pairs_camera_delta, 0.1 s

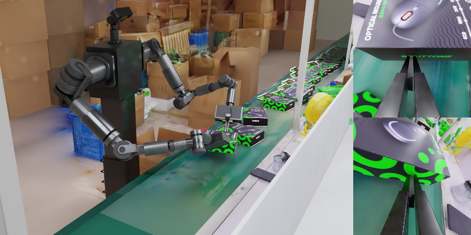R 224 151 1896, 46 27 85, 87 -32 -37, 0. L 277 85 2067, -17 92 -35, -97 -9 24, 0. Camera 888, 0 -94 -34

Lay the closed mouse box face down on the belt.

R: position x=-2 y=-9 z=-15 rotation rx=+1.4 ry=-0.8 rz=-0.8 | L: position x=-4 y=-7 z=-17 rotation rx=-5.3 ry=-0.5 rz=+1.3
